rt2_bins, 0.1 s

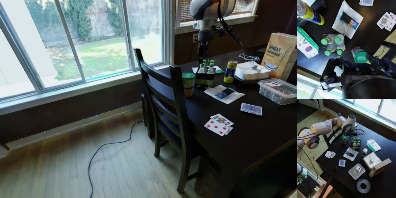R 707 -222 198, -2 3 -100, -58 81 4, 88. Camera 103 396 492, 77 -33 -55, -44 -90 -7

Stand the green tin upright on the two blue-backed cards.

0 127 136 126 127 128 116 0
